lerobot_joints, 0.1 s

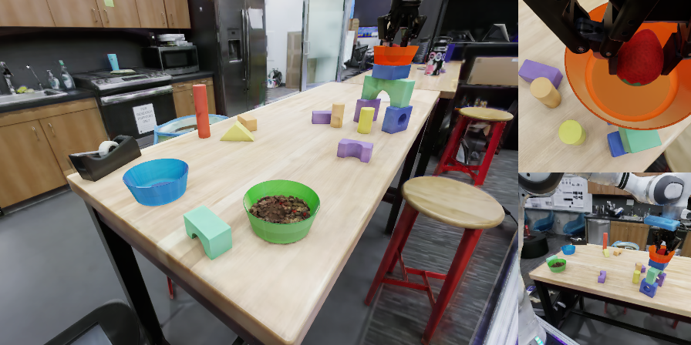R joints -25 16 -18 -91 6 107 -14, 492 -418 223, 0 0 -100, -50 -86 0, 45. Camera 156 430 276, 65 -58 -48, -67 -74 -2
{"j1.pos": -25.4, "j2.pos": 15.9, "j3.pos": -17.7, "j4.pos": -91.4, "j5.pos": 6.1, "j6.pos": 107.3, "j7.pos": -14.2, "grip.pos": 50}

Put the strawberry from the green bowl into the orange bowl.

{"j1.pos": -25.0, "j2.pos": 15.0, "j3.pos": -17.9, "j4.pos": -92.3, "j5.pos": 5.9, "j6.pos": 107.5, "j7.pos": -14.1, "grip.pos": 5}
